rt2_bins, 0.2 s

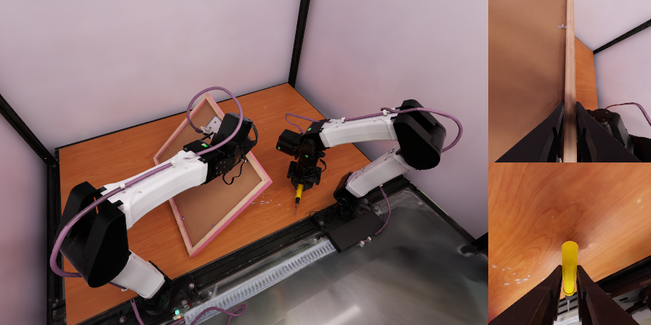R 136 -224 39, 0 1 -100, -68 -73 0, 18. L 242 -46 235, 65 -50 -57, 1 -75 66, 15. Camera -250 178 782, 59 -29 -76, -44 -90 0

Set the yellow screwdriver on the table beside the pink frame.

0 143 132 134 129 128 148 255 128 128 128 128 128 128 255
